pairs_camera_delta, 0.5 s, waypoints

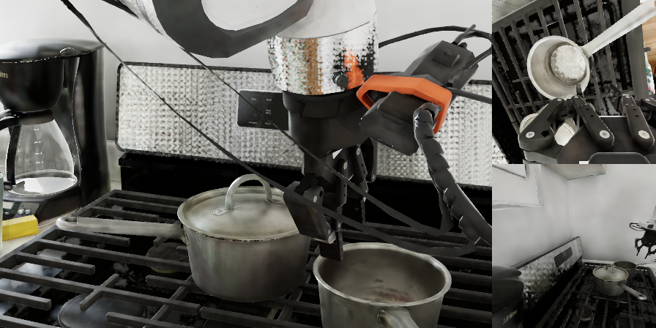R 94 68 577, 17 84 51, -56 51 -65, 44. Camera 432, 0 -96 -29

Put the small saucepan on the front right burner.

position x=+1 y=+1 z=-1 rotation rx=+0.3 ry=+0.0 rz=+0.1
